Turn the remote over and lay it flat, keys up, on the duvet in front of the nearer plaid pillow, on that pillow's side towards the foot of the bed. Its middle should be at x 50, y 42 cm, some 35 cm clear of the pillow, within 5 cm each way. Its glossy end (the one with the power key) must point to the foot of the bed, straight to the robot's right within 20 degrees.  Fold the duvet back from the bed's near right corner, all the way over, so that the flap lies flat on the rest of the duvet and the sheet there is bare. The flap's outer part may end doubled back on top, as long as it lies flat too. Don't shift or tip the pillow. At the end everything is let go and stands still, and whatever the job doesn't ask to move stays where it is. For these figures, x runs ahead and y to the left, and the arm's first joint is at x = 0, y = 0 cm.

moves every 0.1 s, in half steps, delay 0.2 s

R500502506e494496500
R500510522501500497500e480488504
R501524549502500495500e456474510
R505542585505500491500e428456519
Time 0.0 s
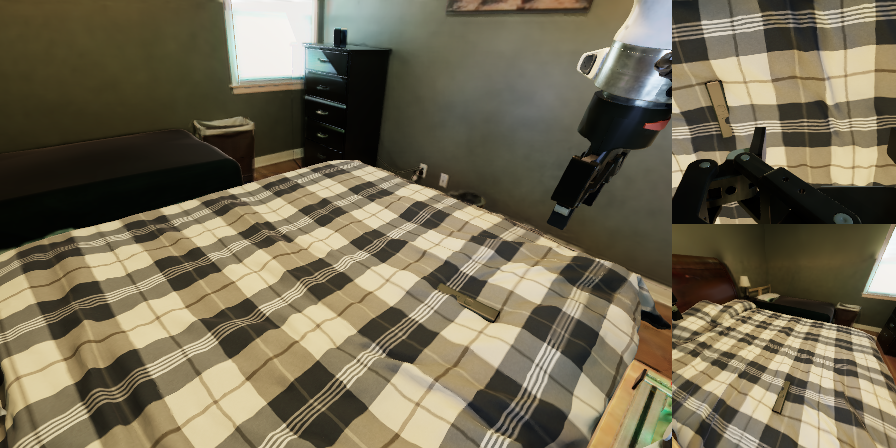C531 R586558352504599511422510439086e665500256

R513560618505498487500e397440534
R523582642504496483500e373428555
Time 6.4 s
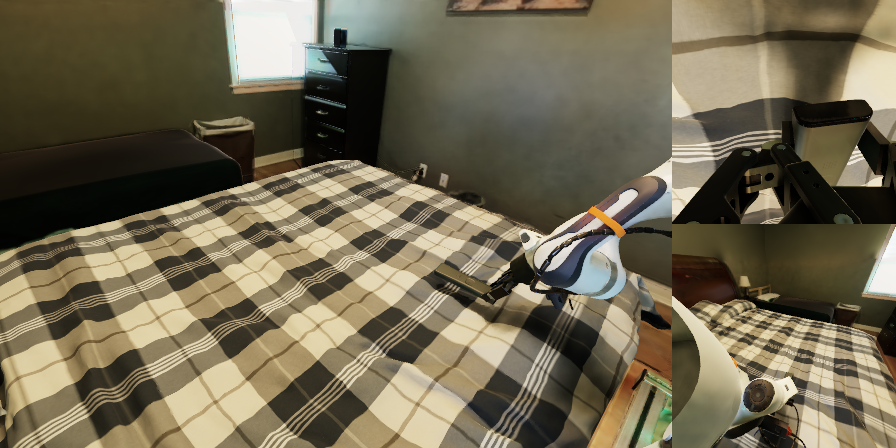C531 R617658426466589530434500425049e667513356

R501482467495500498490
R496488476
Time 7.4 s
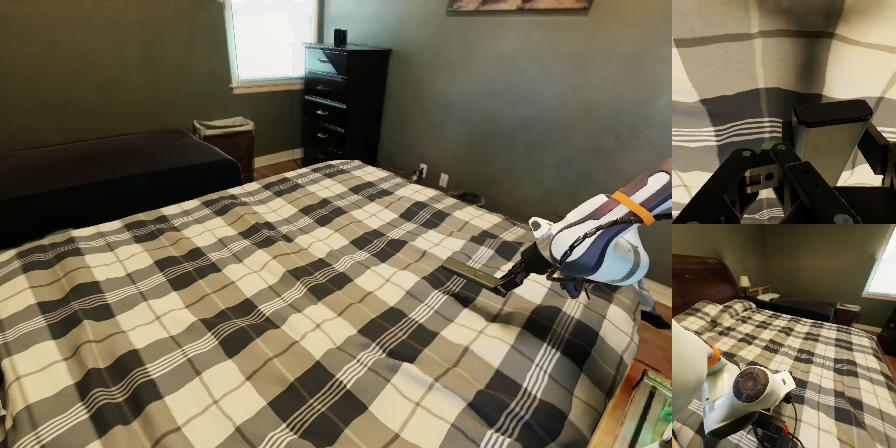C531 R619650421468591528434500425049e666504348

hold
hold
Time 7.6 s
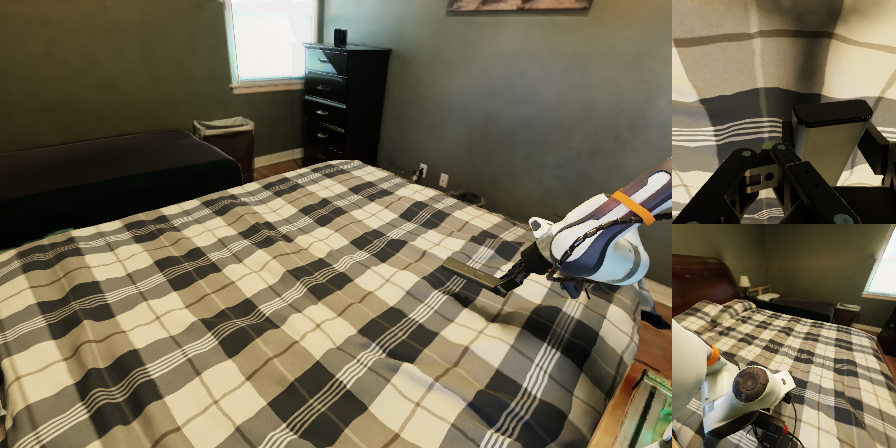C531 R618650421468591528434500425049e666504348

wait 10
R502502504
R502502504
R502500504
R502500504
hold
hold
hold
hold
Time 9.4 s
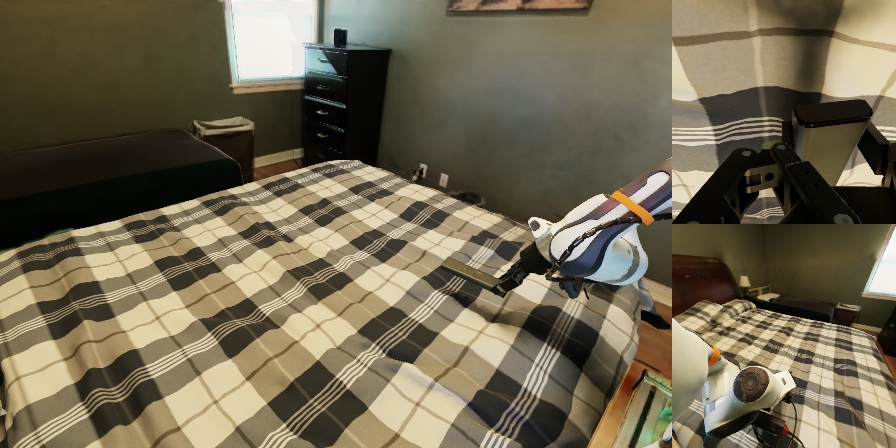C531 R618650421468591528434500425049e666505348

R484492487494504496490
R463484474487510490490
R444472459480518484490
R433460448476524480490
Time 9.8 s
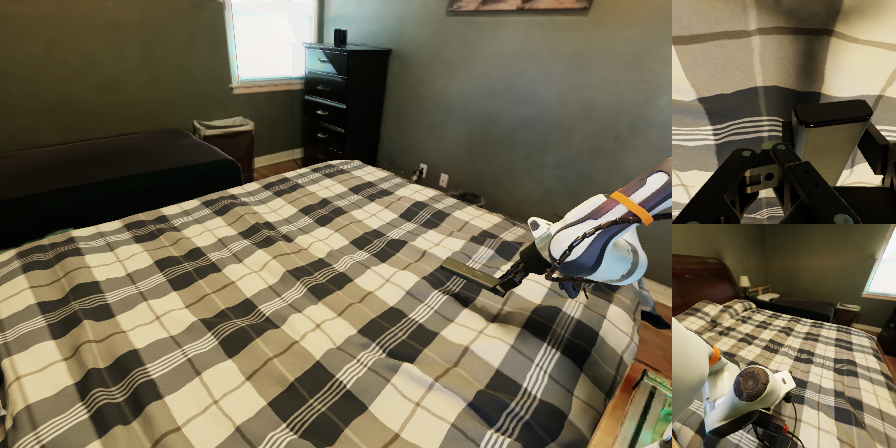C531 R617651421468591527433499426049e664504349

R437450444477524477490
R445442441477526475490
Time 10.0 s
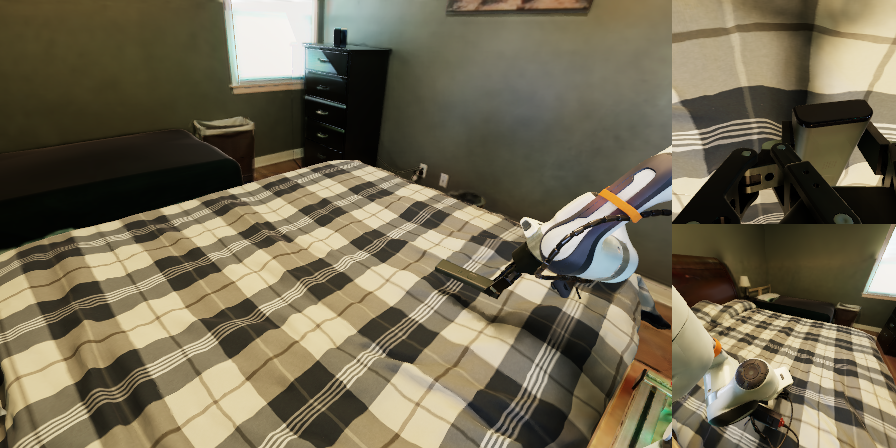C531 R612651419470592524431496428049e659502350

R452442438477526475490
R462446440479526476490
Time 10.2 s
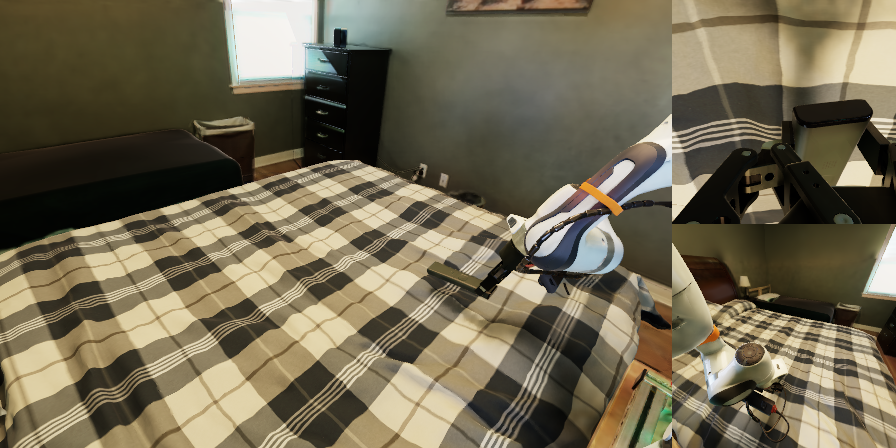C531 R605649416475595519427495432049e649498348

R457448438477528477490
R453452435476528480490
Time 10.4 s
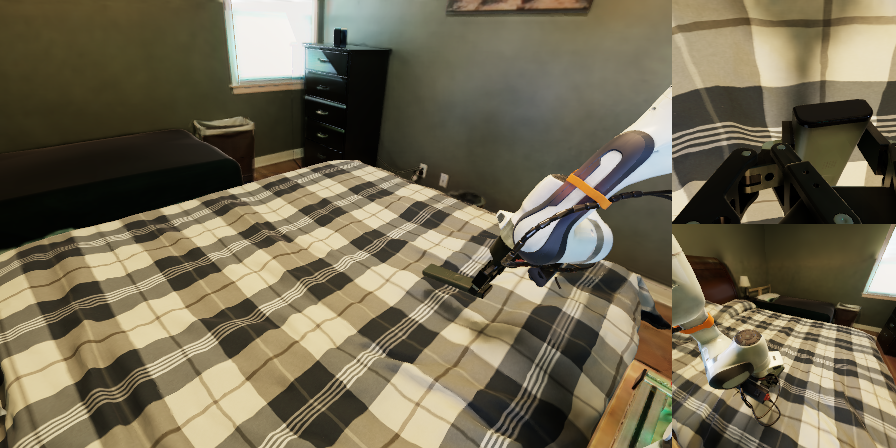C531 R599645413481597514423495436049e640493344

R453456439477528481490
R446460444475528487490
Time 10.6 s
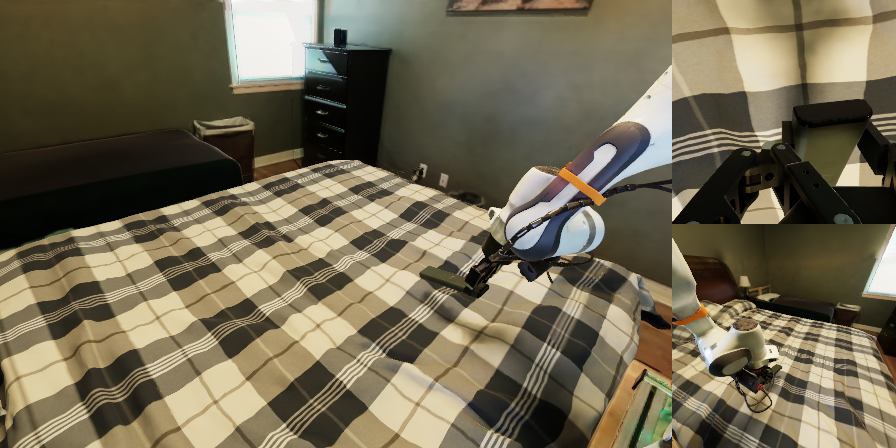C531 R594642407488599508419495442049e632490338

R443464446474528489490
R441468447473526492490
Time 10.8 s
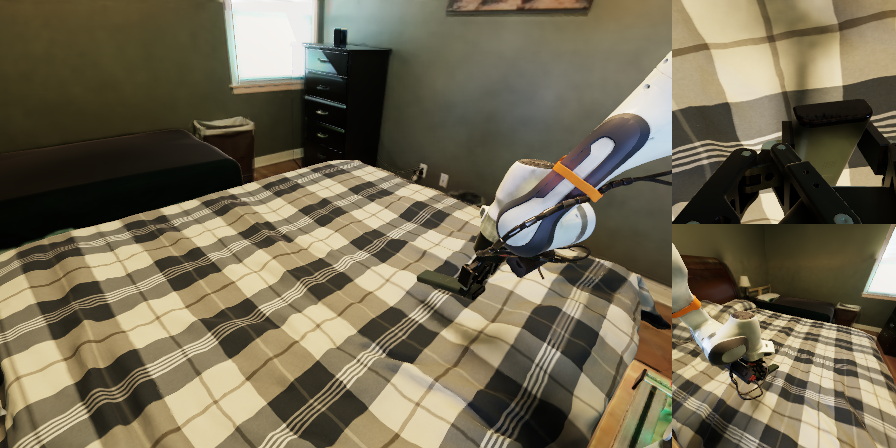C531 R589640403492600503415495447049e629488335

R433472443471526493490
R426472442470526495490
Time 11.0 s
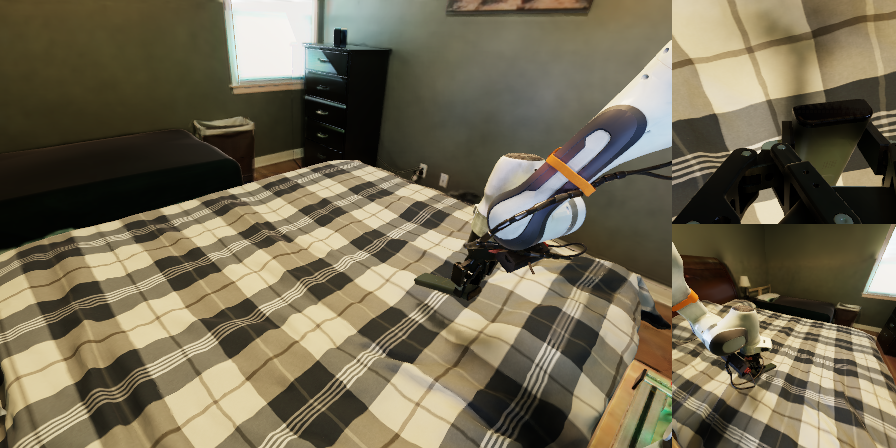C531 R585638401494600499413494451049e627488333

R426474442471526497490
R423478441469526498490
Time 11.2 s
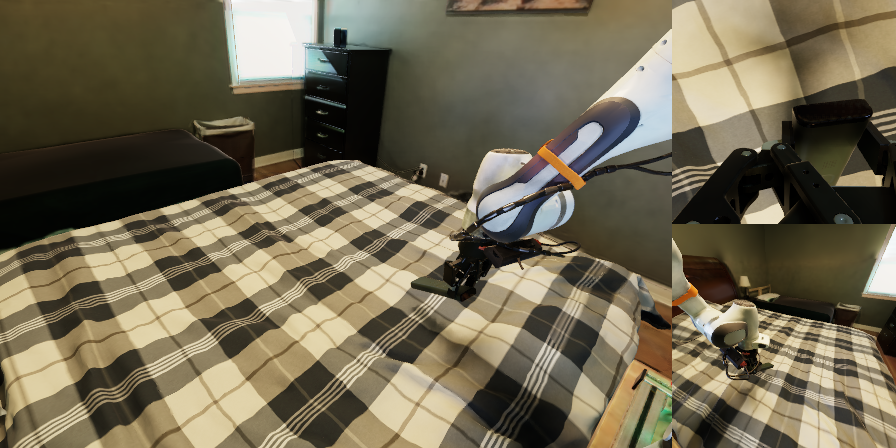C531 R579636396496600491410493458049e625487332

R421482440466526501490
R421486442466526501490
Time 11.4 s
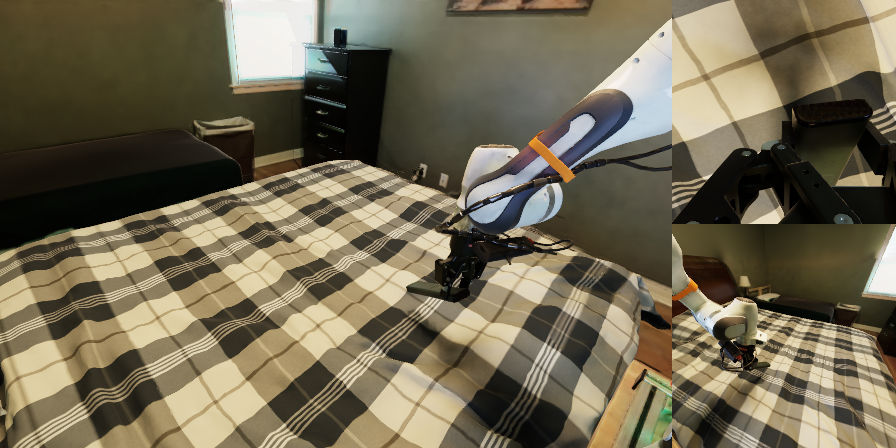C531 R573634392496599485407491463049e624487332

R417488442465526504490
R414488440465526504490
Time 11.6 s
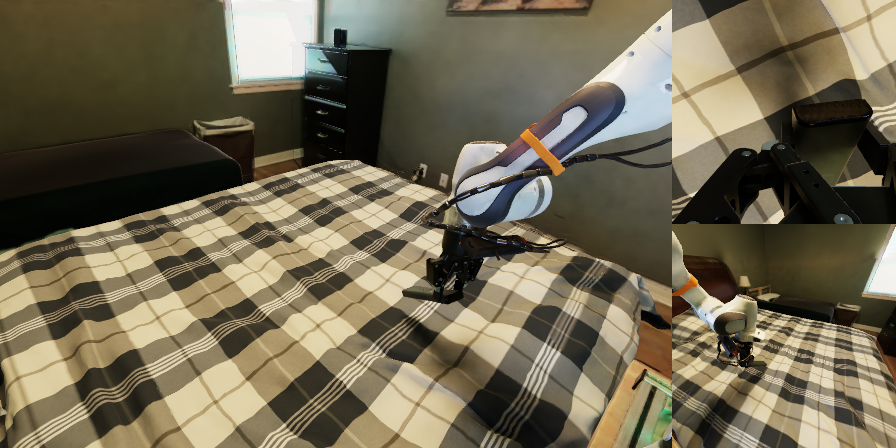C531 R568633388495598479405488470049e623488333

R415488442465526504490
R413488441465526504490
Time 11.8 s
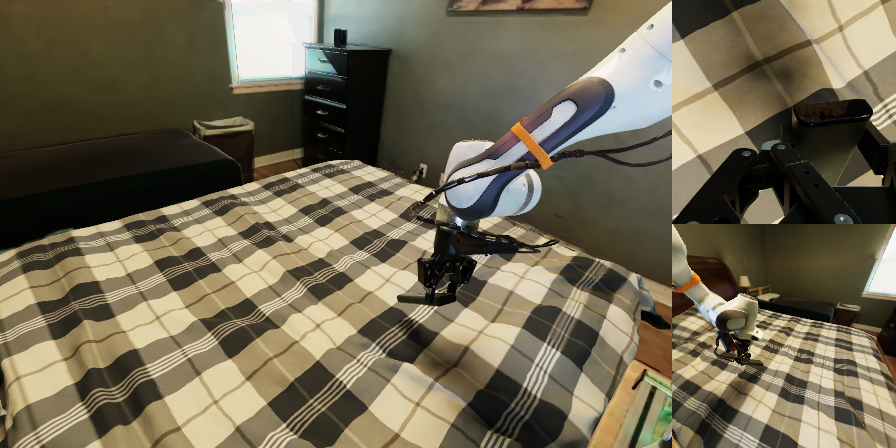C531 R562632385493596472404486476049e622489335

R410488440463526505490
R414488440464526507490
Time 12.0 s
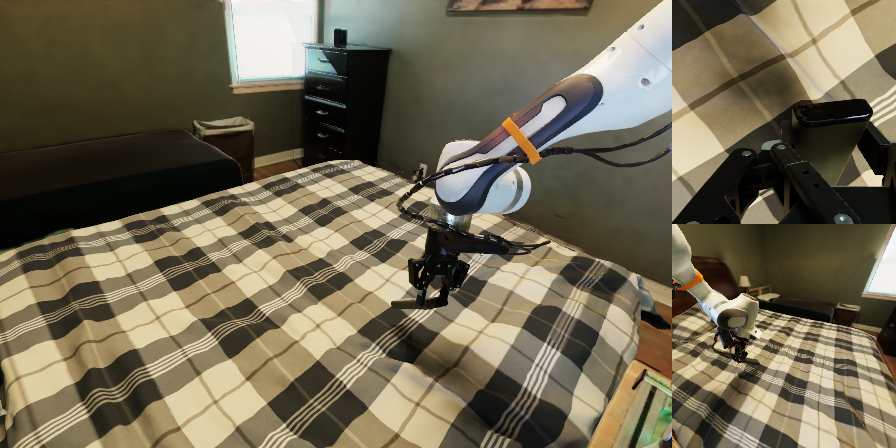C531 R558632382491594467403484481049e622490336

R413488441464526507490
R412488439464526507490
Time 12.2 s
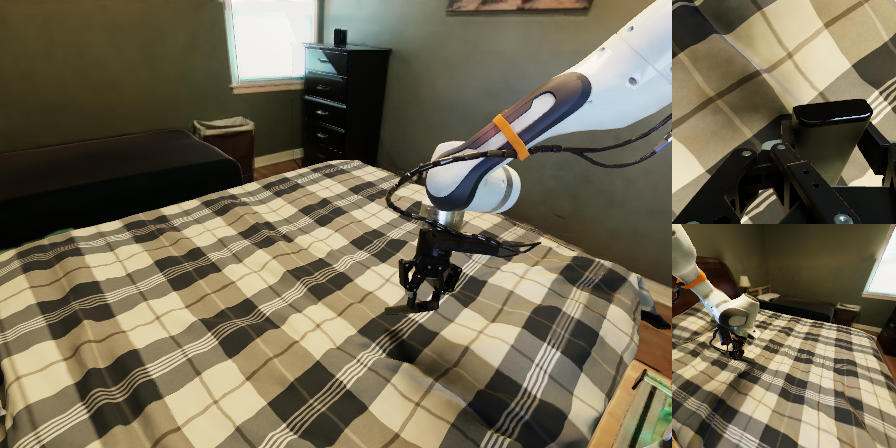C531 R552631378488591461402482488049e621491339

R415486442464524507490
R412486439464526507490
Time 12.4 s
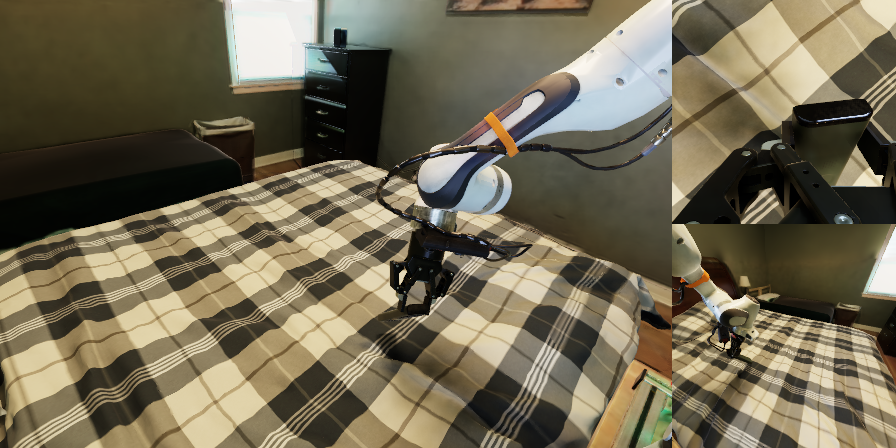C531 R546631374484588456402480495049e620493341

R410484440462526507490
R413484441464524507490
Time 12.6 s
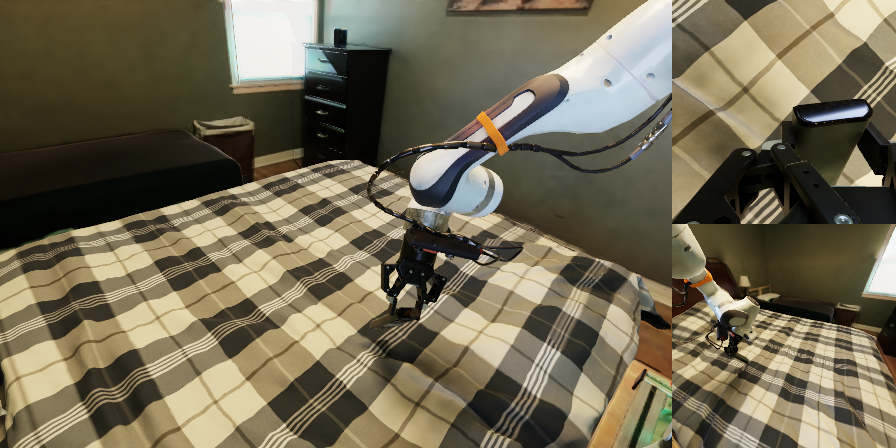C531 R538630370479584450402478503049e619495344

R413484441462524507490
R410482440462526507490
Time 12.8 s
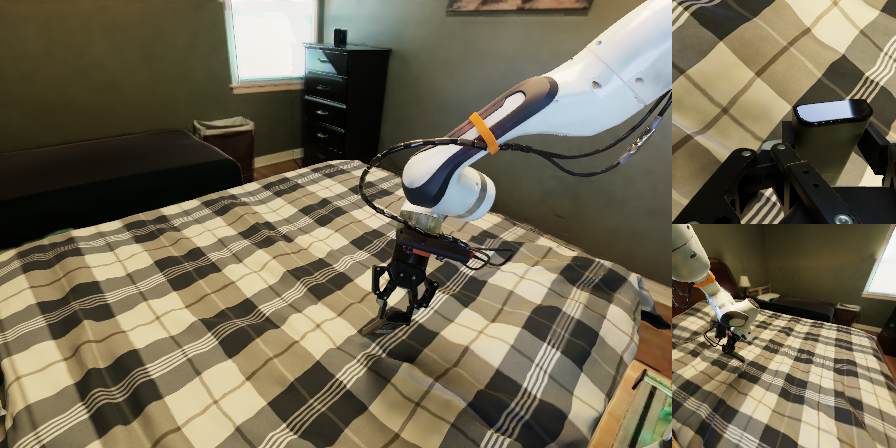C531 R534630367476581446403477509049e619496346

R413482443462524507490
R411482444463524509490
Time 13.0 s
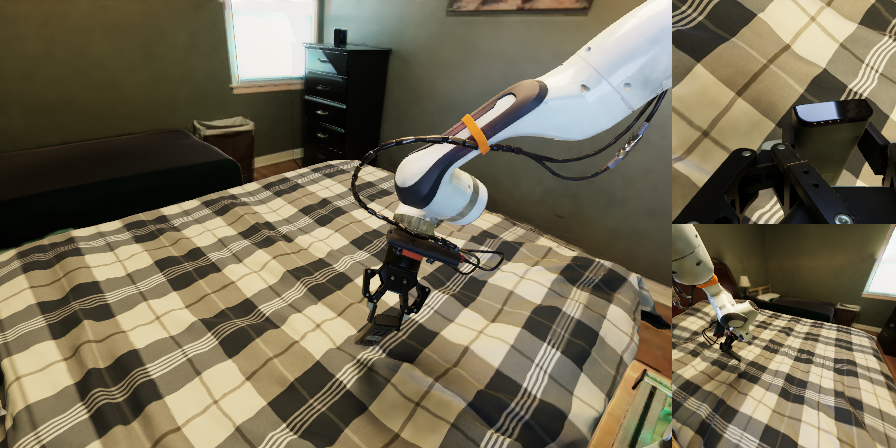C531 R528630363472576442404477516049e618499349

R409482443463526509490
R412482446464526508490
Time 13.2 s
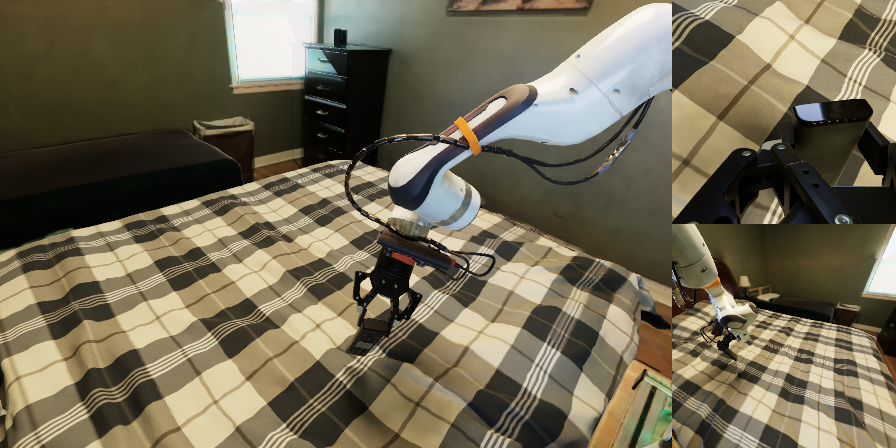C531 R521629358466570437406476524049e617502352

R409484447466526508490
R407486448466528508490
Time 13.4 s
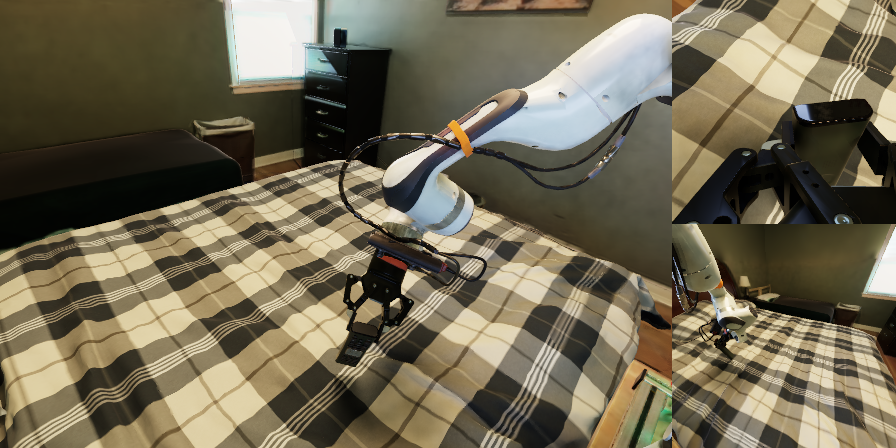C531 R517628355463565434407477529049e616504354

R408488452466526508490
R407488450466528508490
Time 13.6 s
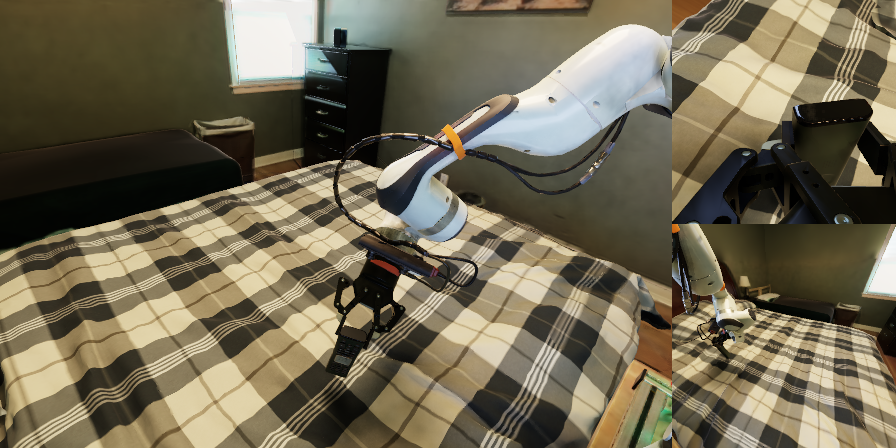C531 R509628350457558431410478538049e615507357

R406488451466528508490
R406488452466528508490
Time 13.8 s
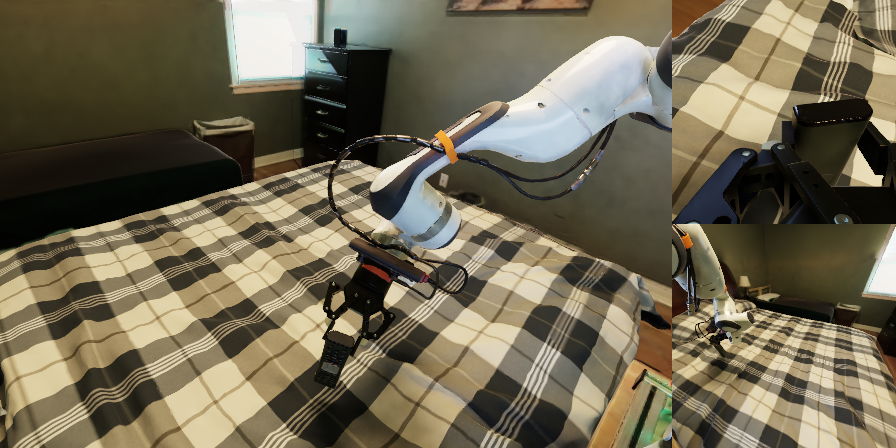C531 R503627346452553430413479544049e614510360

R406488451466528508490
R404488451464528507490
